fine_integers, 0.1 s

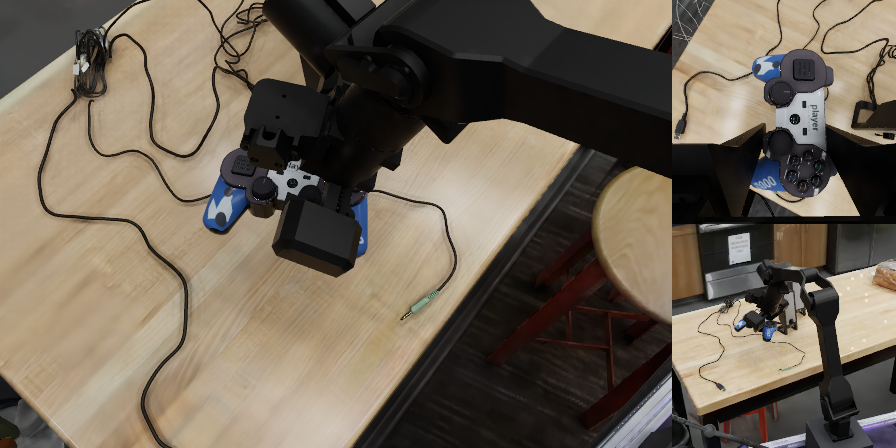R 445 89 113, 32 24 -92, 61 -79 0, 57. Camera 224 247 580, 35 -30 -89, -65 -76 0
44549,8889,11295,-27964,-9481,-5825,5737

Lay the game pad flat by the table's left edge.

48977,15603,9962,-28602,-8113,-6316,1754
